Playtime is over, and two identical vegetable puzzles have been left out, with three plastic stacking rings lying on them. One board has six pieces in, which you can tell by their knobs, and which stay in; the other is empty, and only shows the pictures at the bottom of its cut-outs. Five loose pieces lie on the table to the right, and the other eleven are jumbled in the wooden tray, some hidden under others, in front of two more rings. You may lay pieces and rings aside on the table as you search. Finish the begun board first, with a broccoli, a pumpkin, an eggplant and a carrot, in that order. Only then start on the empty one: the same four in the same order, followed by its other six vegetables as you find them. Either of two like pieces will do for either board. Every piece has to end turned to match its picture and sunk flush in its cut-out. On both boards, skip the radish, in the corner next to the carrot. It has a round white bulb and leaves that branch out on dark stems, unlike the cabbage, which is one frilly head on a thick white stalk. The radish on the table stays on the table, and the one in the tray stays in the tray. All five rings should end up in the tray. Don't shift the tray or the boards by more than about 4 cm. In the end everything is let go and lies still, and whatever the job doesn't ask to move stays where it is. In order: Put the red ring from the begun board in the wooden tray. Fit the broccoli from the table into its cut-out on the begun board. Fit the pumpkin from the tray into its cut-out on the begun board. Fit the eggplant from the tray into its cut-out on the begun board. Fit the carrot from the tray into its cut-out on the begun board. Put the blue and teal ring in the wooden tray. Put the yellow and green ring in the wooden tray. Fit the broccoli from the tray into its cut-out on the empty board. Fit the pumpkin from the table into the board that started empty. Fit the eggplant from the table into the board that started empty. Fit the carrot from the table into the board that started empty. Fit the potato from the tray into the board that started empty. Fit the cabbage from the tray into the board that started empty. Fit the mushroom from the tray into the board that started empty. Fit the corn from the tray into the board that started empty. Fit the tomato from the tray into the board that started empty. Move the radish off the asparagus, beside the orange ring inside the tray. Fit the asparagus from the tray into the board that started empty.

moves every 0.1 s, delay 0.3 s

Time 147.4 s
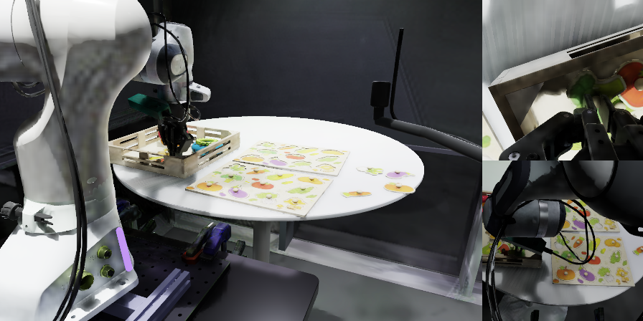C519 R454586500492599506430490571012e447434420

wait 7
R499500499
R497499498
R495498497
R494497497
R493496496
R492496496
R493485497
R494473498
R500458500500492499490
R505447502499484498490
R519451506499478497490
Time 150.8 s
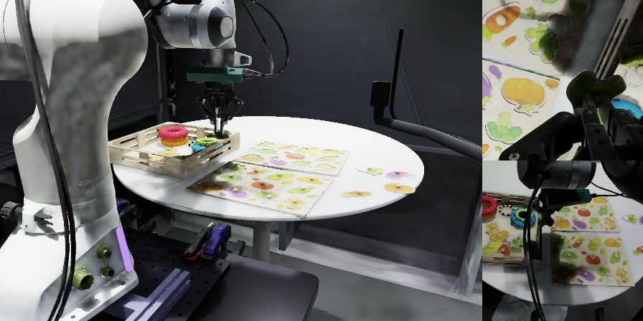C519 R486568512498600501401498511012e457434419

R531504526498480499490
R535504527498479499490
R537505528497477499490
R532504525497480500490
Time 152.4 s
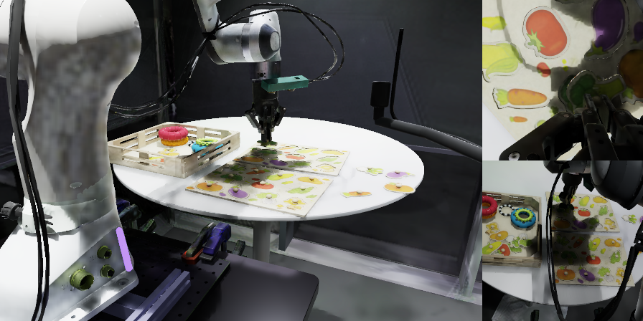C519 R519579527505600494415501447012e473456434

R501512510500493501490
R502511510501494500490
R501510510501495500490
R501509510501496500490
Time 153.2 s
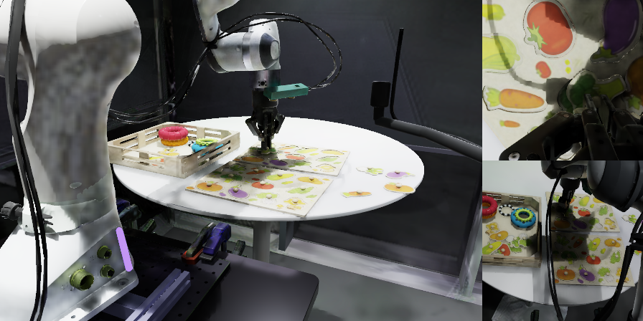C519 R519584527505600492419499441012e474460436

R501505510502497500490
R501505510502497500490
R501504510502497500490
R500504509501497501490
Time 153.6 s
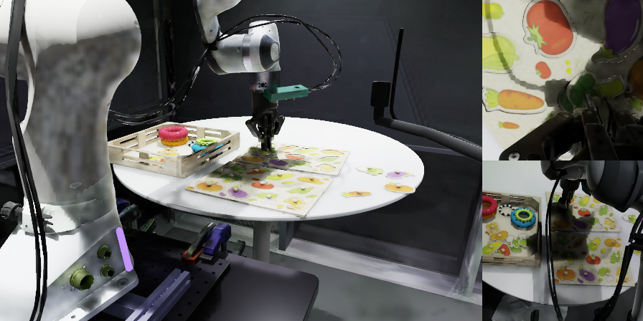C519 R519585528505600492419499441012e475461436

R500504506
R500502504
hold
hold
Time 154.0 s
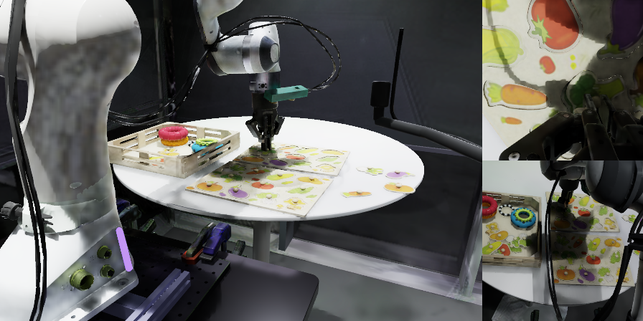C519 R519586529505600494420500439012e475462437

R499501498
R499501497
R499501497
R499501497
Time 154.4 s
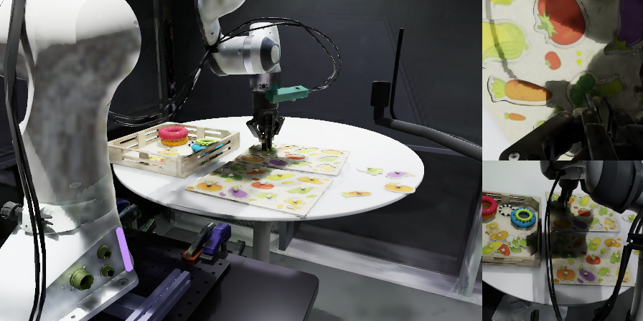C519 R519586531505600494421501439012e475463437

R499501497
R499501497
R499501498
R499501498
R499501499
R499501499
hold
R499501500500499500490
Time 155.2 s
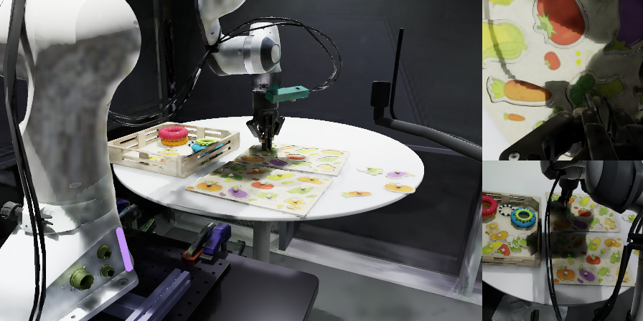C519 R519586530505600494421500439012e475463437

R499501501500497500490
hold
R499501502
R500501502
R500500503
R500500503
R500500504
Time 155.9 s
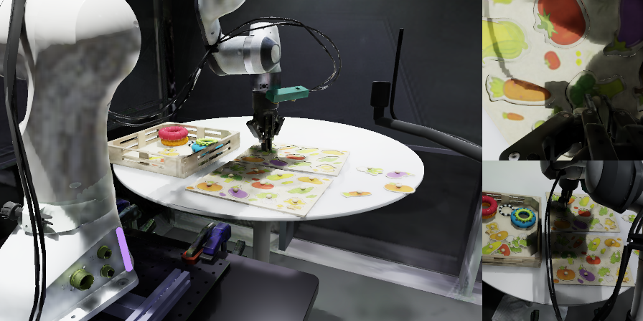C519 R519586530505600493422500437012e475463437

R501501504
R501501504
R501501504
R501501504
R501502504
R501502504
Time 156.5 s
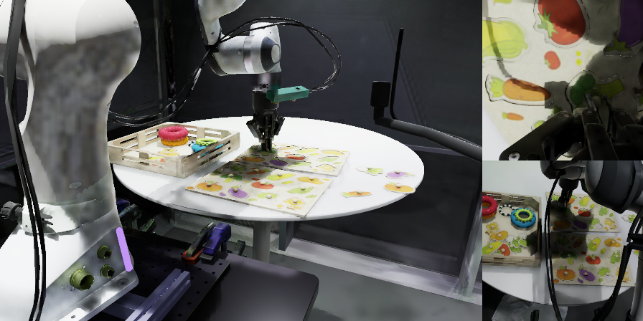C519 R519586530505600493422499437012e475463437

R500503503
R500503503
R500503503
R500503503
R500503503
R500503503
R500503503
R500503503
R500503503
R500503503
R500502503
R500500504
R500500505
R501500505
R501500506
R501500506
R501500506
R501499505
R501499505
R501499505
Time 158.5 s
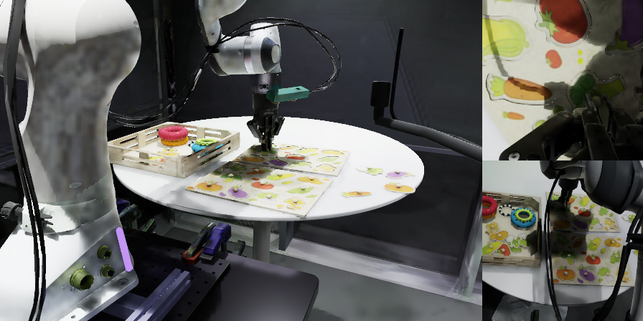C519 R519586531504600493423499437012e475464438

R501500505
R501500504
R501500503
R500501502
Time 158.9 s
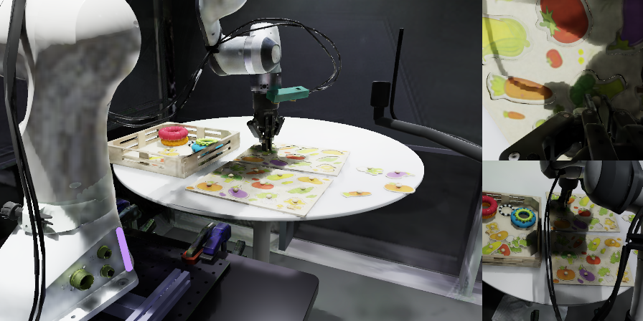C519 R520586531504600493423499437012e476464438

R500501500
R500502499
R500502499
R499502499
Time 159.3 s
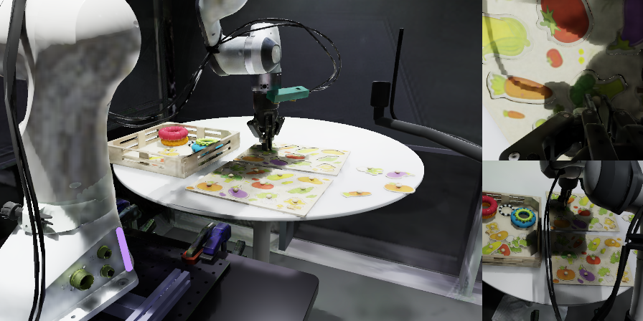C519 R520586532505600494423499437012e476465438

R499502499
R500502499
R500502499
R500502499
R500502499
R500502499
R500501500500500500514
R500500500500500500514
R500500500500500500514
R501497501501500499505
R502496501
R502496501
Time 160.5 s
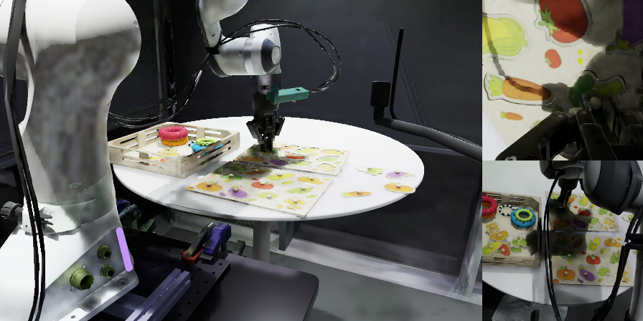C519 R519587532504600493423499437024e476465438

R501496500
R501496499
R501496498
R501497498
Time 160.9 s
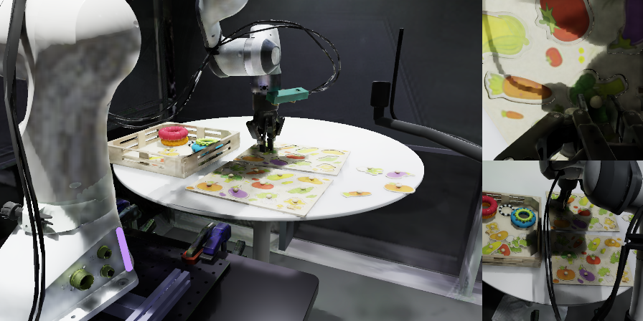C519 R519587532505600494423500437027e476465438

R500497498
R500497497
R500497497
R500497497
R500497497
R500497498
R501498498
R501498499
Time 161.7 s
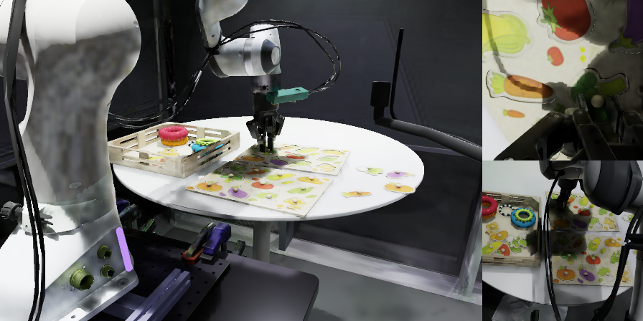C519 R520587532505600494423500436027e476465438

R500500499
hold
hold
hold
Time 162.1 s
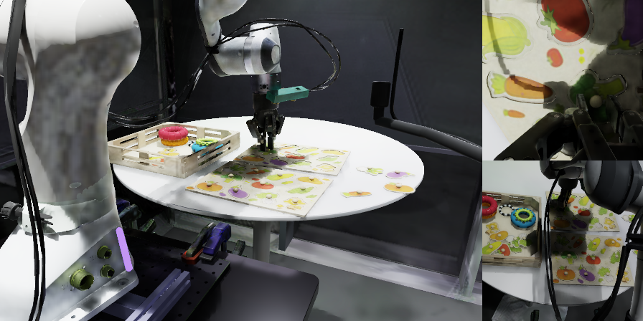C519 R520586532505600494423500436027e475464438

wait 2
R500488501
R500477501
R511474491500499500500
R520476479
R526482469499498502500
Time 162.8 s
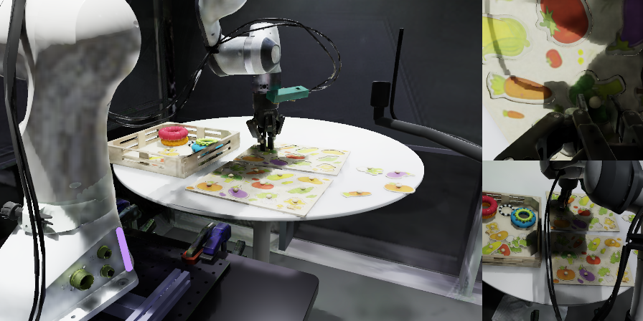C519 R520586532505600495423501436027e476464437

R531489462499497503500
R533494460499496503500
R533497461500495503500
R524498471501496503500
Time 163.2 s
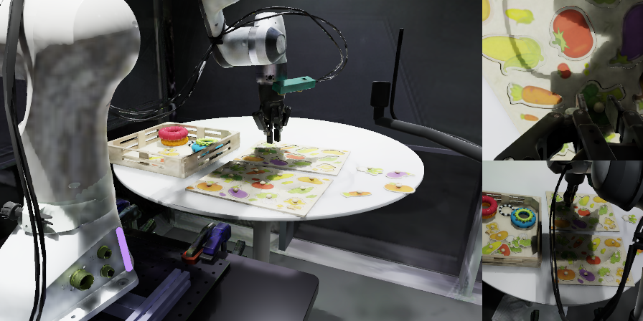C519 R526579529507600495422502437027e476459434

R523498473501496503500
R524498473501495503500
R527498471502495503500
R523498476502496503500
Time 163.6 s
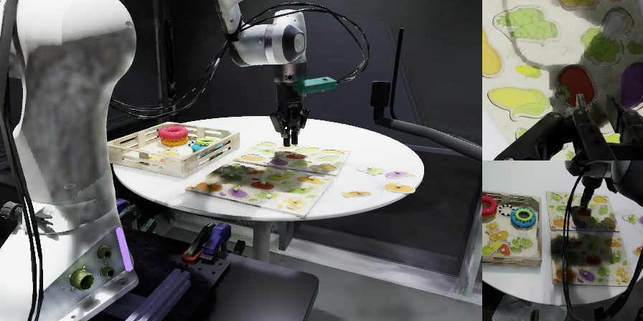C519 R537578518506600494423501436027e481456429

R524498475502496503500
R525497474502496503500
R528497472503495503500
R522497477503496503500
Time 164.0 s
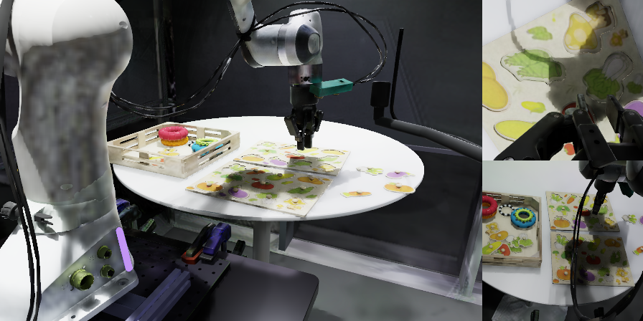C519 R546578509505600494424500435027e484454426

R524497476503496503500
R524498476503496503500
R527498474503496504500
R522498480503497504500
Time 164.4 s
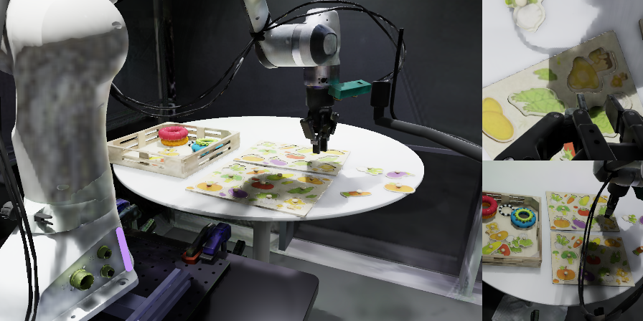C519 R555578501505600495426500433027e488453422

R524498479503497504500
R525498478504496504500
R528497477504496504500
R523497482504497504500
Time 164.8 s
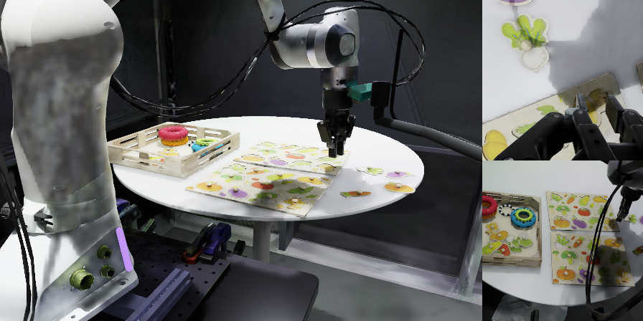C519 R564578492505600495427500432027e491453418

R525497482504497504500
R526497482504497504500
R530497480505496504500
R526498486504497504500
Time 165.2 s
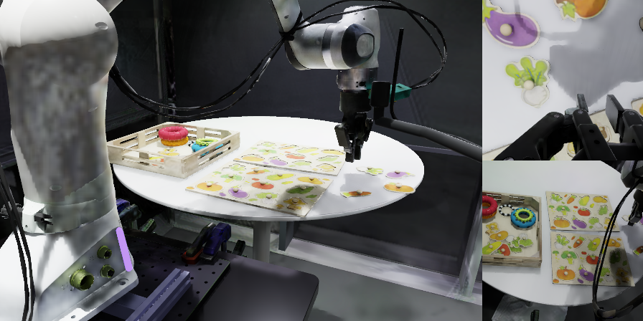C519 R572578483504600495428499431027e495453414

R527498486504497504500
R525499489504497504500
R523500491504496504500
R521502493504497505500
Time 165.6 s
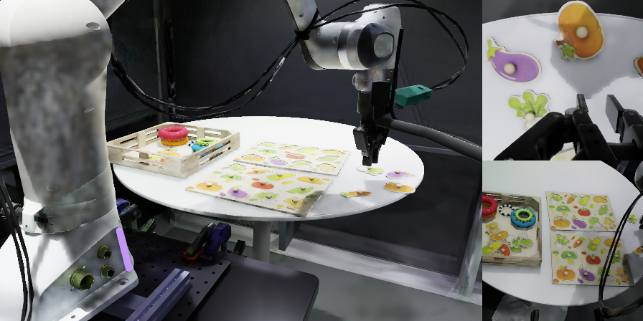C519 R580577474504600496429500430027e498453410

R518503496504497505500
R514504500504497505500
R511507504504497505500
R508509506503498505500
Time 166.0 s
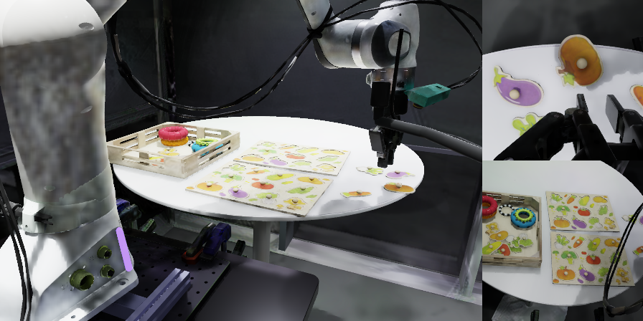C519 R587575468504600497430501429027e500453408

R508511507503498505500
R508512507504498505500
R509512506504497505500
R509511506504497504500
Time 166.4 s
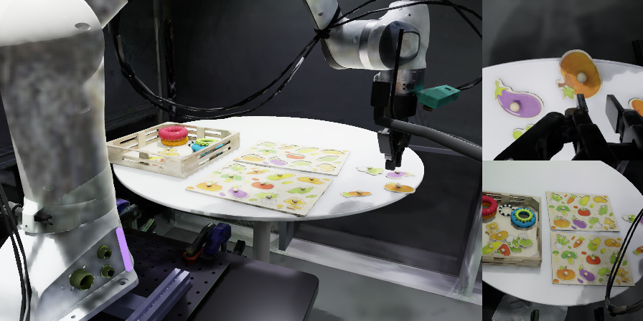C519 R590576465504600497430500428027e501454407

R507509507504498504500
R505506510504498504500
R504505511504498504500
R504504512504498504500
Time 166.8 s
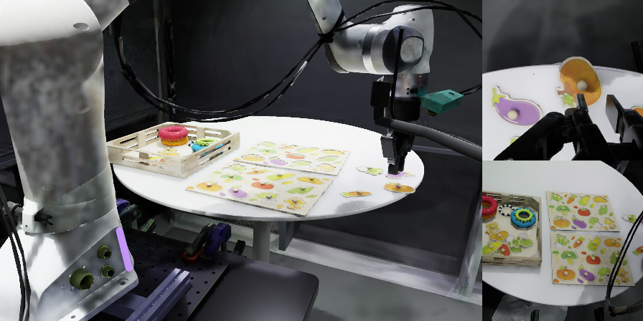C519 R591578464503600497431500428027e503455406

R504504512504498504500
R504504510503499503500
R505502507502499502500
R504500504
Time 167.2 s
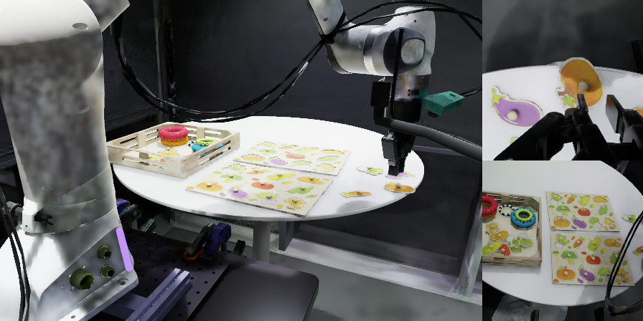C519 R591579464502600498431500427027e503456406

R503498502
R501497501
R499497500
R498498499
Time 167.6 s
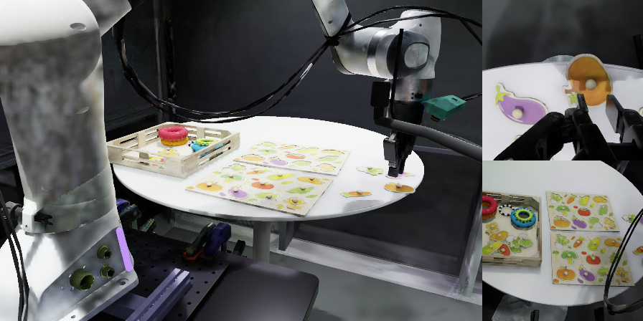C519 R593580467499600500432500426027e505459407

R498499498
R498499498
R498499498
R498499498
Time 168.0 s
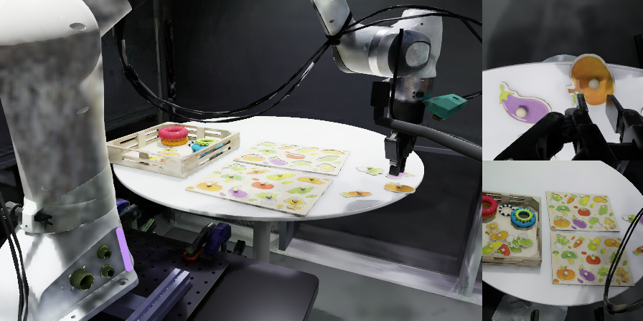C519 R593580467499600500432499426027e505459407

R498499498
R498500498
R498500498
R498500498
R498499498
R498499498
R499499499
R499498499
R500498499
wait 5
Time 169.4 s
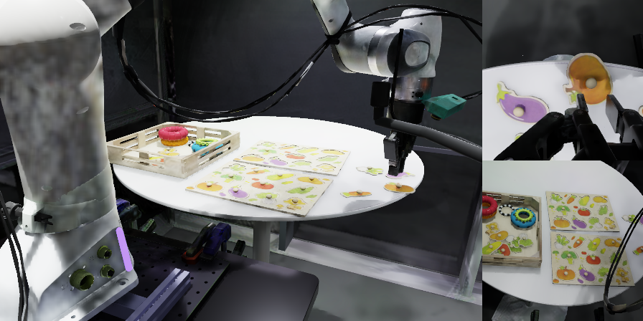C519 R592580467499600500432499426027e505459407

hold
R503507499
R504512498
R505516498
R506515499
R507516501
R507516501
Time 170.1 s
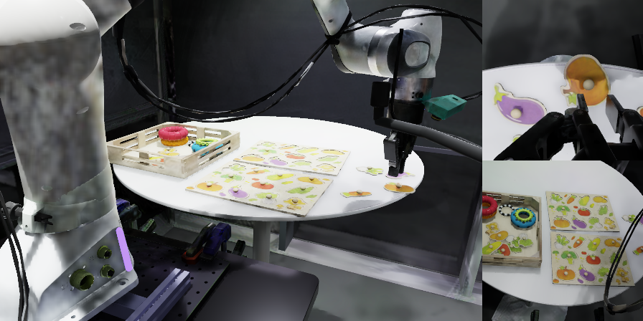C519 R592580465499600499432499426027e505459406

R508516502
R508516501
R509516502
R509515502
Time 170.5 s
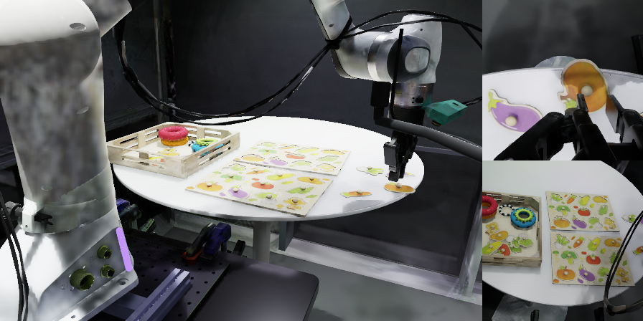C519 R592583464499600499432499427027e506460407

R509512503
R509510503
R509508504
R509507504
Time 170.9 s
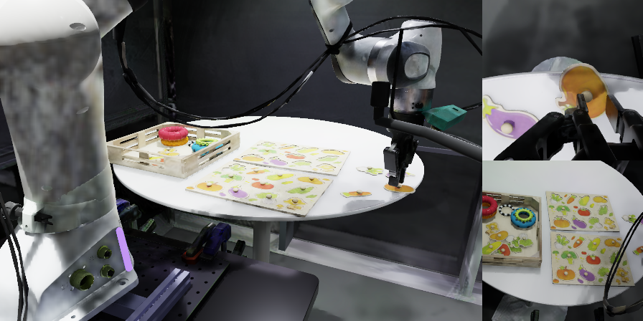C519 R592585464499600499432498427027e506461407

R509506504
R509506504
R509506504
R507505503
R505504503
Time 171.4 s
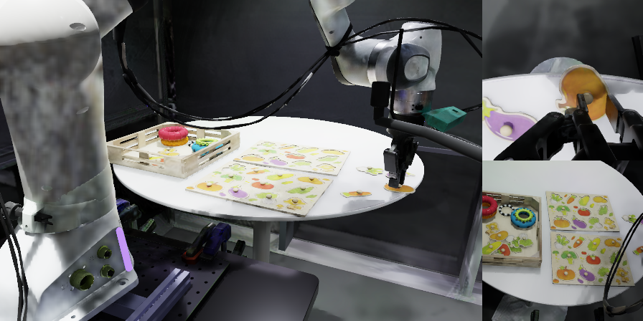C519 R593586464499600499432499427027e506462407

R502501502
hold
R499498501
R498498501
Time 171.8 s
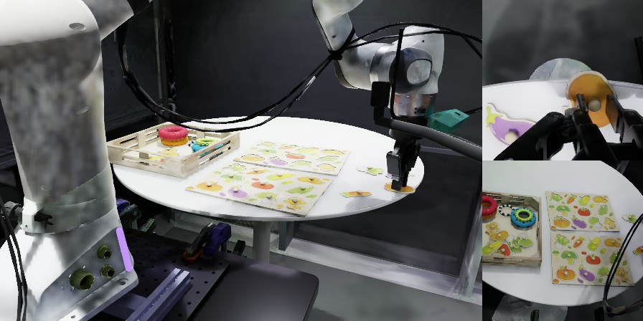C519 R595588464500600499432499427027e507464407

R497499500
R498499499
R498499498
R498499498
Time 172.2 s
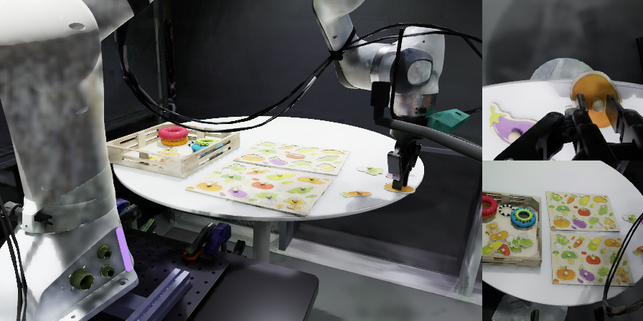C519 R595588465500600500432500426027e508464407

R498499498
R498499498
R498499498
R498499498
R498499499
R498499499
R498499499
R498499499
R498499499500501500474
R498499499500501500474
R498499499500501500478
R499499499500501500487
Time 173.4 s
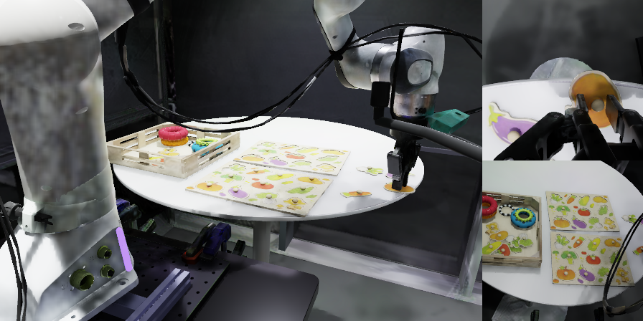C519 R595588465500600500432500426025e508464407

R499499499500501500488
R499499499500501500488
hold
hold
hold
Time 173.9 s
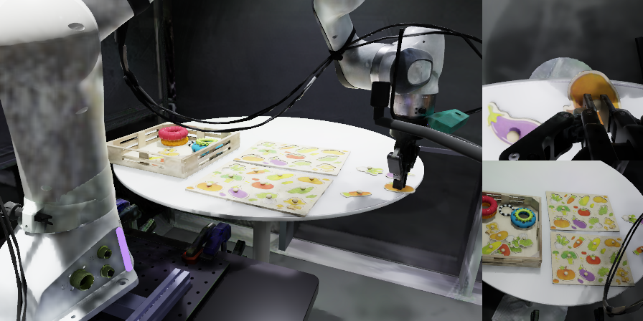C519 R595588465500600500432499426013e508464407

hold
hold
hold
hold
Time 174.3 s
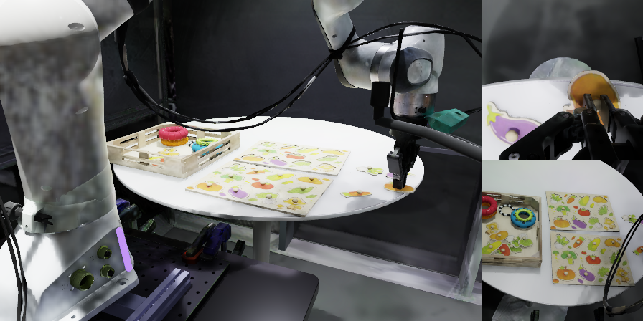C519 R594588464499600500432499427013e508464407

hold
R499489502
R497479503
R484479511500501500490
R470483518
R458490523500502501490
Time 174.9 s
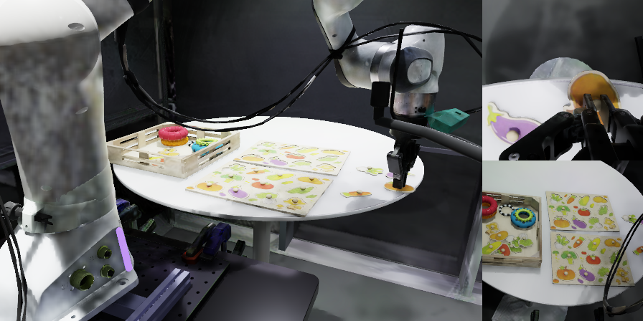C519 R595587465500600500432500427013e507463407

R464496518
R465498518
R465499518500502499490
R462499521
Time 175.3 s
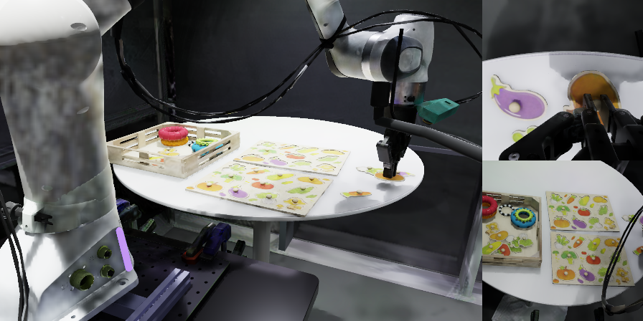C519 R588582469499600500431500428013e504458407

R468499519
R467498521500502498490
R466497521500503498490
R463498523500503498490
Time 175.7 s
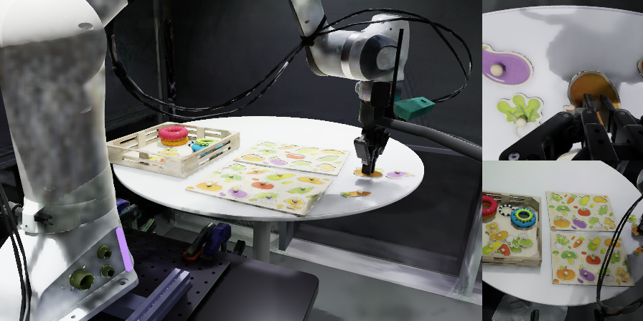C519 R575582476498600500429499429013e499454410

R470498519
R469497520
R468497521500502498490
R465497523500502498490
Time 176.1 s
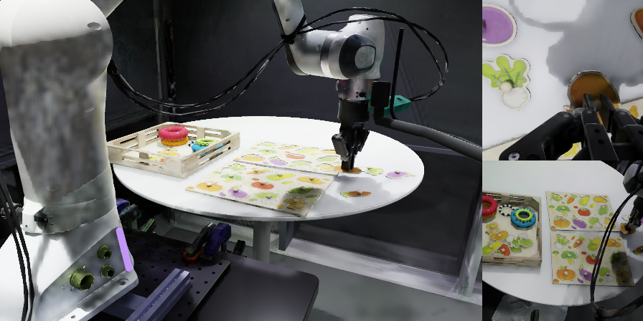C519 R566582481498600500428498431013e495451412

R471498520
R470498521500502498490
R469498522501502498490
R466498524501502498490
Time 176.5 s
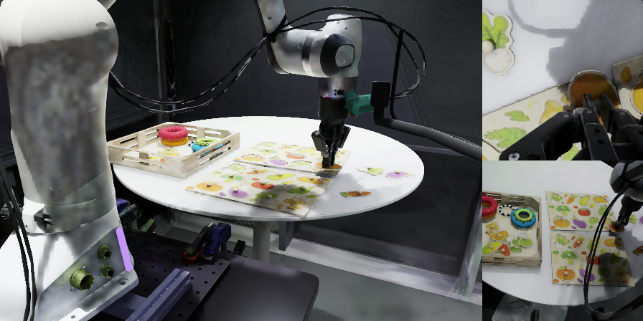C519 R555582487498600500426498432013e491449414

R472498520
R471497521500501498490
R470497522500502497490
R466497525501502497490
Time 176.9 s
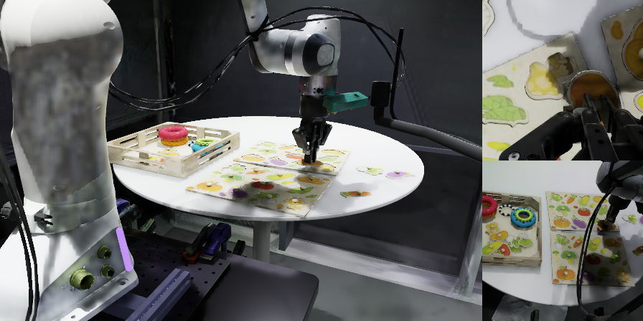C519 R544582493498600500425498434013e487447417

R472498522501502497490
R470498523
R470498523500502498490
R467498526
